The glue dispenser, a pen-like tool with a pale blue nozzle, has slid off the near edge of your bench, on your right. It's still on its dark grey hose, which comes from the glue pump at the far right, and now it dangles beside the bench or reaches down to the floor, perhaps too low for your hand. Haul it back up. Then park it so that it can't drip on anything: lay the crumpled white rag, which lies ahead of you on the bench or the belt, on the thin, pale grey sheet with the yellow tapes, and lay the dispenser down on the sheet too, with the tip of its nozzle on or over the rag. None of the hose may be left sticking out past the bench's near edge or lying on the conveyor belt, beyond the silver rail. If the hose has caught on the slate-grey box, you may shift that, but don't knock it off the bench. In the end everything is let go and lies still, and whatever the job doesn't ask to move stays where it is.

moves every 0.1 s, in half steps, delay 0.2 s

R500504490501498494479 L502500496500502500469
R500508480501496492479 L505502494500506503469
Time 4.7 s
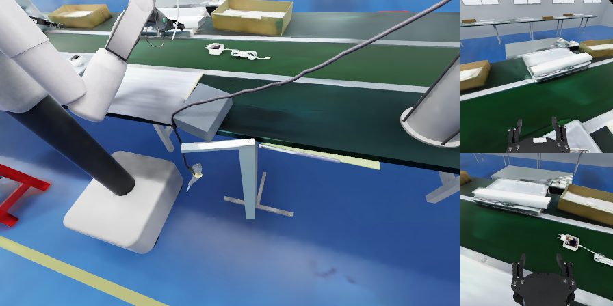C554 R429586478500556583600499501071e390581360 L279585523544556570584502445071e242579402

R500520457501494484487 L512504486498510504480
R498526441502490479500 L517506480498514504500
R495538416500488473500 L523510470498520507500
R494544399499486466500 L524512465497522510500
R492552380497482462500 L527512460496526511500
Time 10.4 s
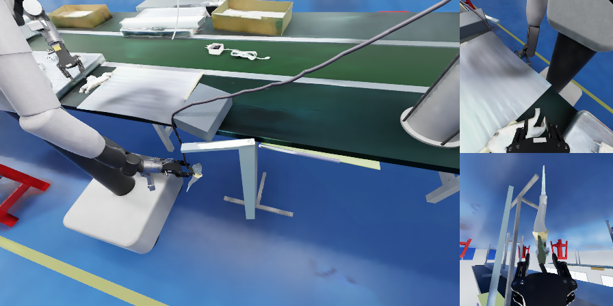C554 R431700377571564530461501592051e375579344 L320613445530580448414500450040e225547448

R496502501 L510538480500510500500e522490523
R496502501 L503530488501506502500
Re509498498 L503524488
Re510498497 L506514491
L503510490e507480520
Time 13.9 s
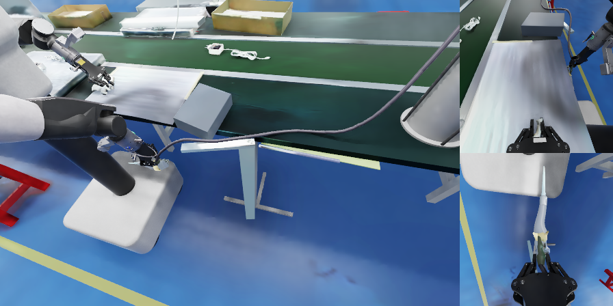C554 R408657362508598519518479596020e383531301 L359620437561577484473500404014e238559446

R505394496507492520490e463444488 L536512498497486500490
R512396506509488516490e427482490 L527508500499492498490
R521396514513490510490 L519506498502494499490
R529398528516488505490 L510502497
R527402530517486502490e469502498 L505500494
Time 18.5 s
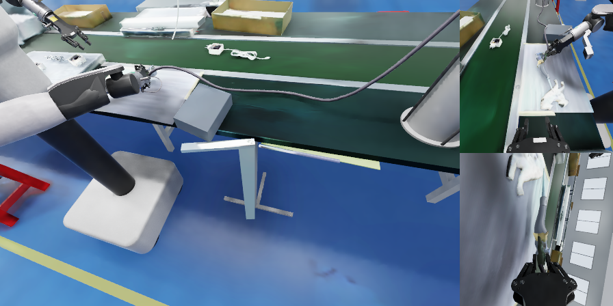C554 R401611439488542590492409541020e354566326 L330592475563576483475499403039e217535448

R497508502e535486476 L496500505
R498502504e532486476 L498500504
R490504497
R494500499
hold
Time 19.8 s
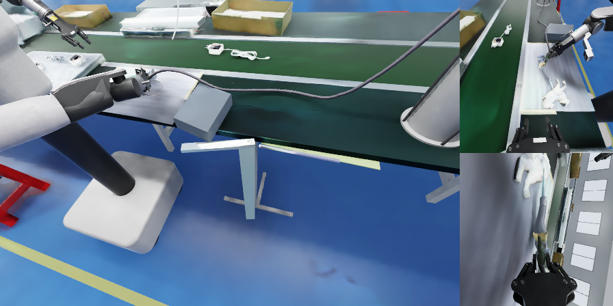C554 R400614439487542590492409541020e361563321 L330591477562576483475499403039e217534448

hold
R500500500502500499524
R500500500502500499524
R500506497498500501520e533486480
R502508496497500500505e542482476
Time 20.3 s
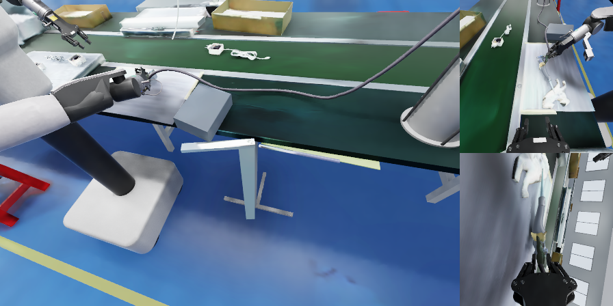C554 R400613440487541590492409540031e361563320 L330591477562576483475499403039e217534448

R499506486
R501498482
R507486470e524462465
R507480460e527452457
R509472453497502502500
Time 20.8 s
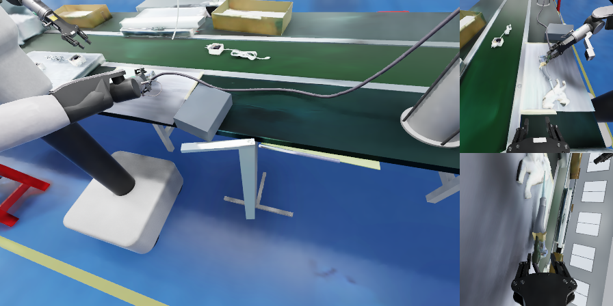C554 R400613437487542590492409541043e364559316 L330591477562576483475499403039e217534448

R512460453496504505500
R513446455492504506500
R515436456489506508500e516426458
R514436465492506509500e520426460
R512446469490506507500
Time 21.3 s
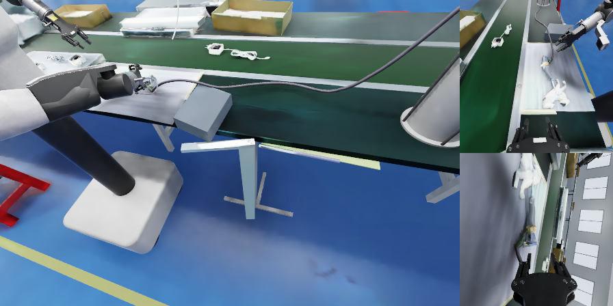C554 R402602426487544589497410544043e365548308 L330591477562576483475499403039e217534448

R507462480492504506500
R506476488495502504500
R504492495
Re503496498
hold
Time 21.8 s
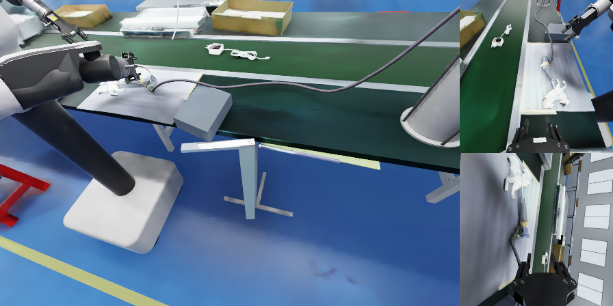C554 R405591420488548587503412548043e367536302 L330591477562576483475499403039e217534448

R501500504
hold
hold
hold
hold
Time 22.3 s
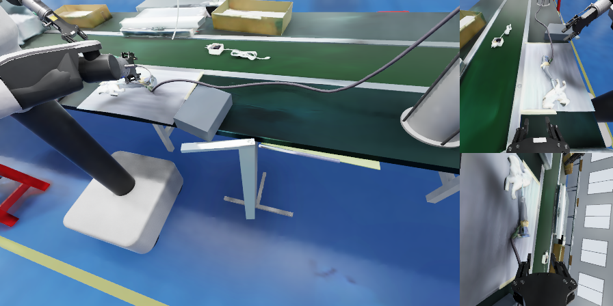C554 R405591420488548587503413549043e366536302 L330591477562576483475499403039e217534448

hold
hold
hold
hold
hold
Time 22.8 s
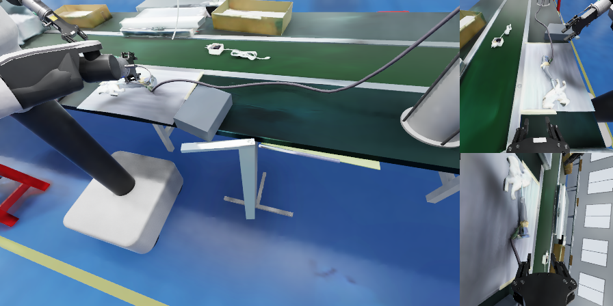C554 R405591421488548587503413549043e367536302 L330591477562576483475499403039e217534448

hold
hold
hold
hold
hold
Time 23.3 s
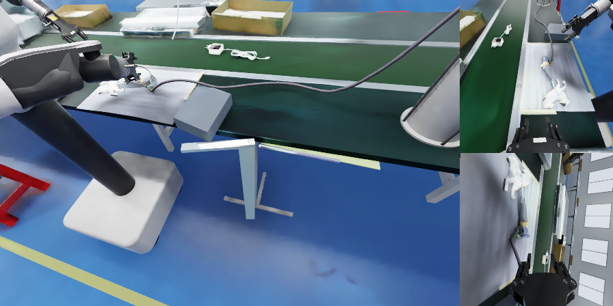C554 R405591421488548587503413549043e367536302 L330591477562576483475499403039e217534448

hold
hold
hold
hold
hold
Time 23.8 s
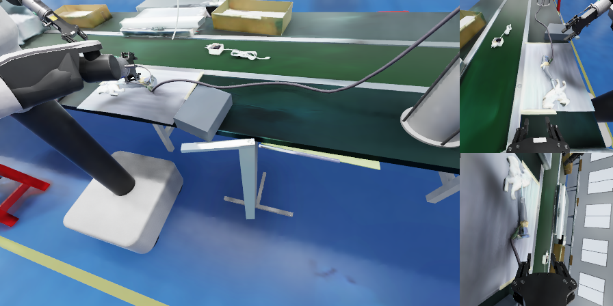C554 R405591421488548587503413549043e367536302 L330591477562576483475499403039e217534448

done
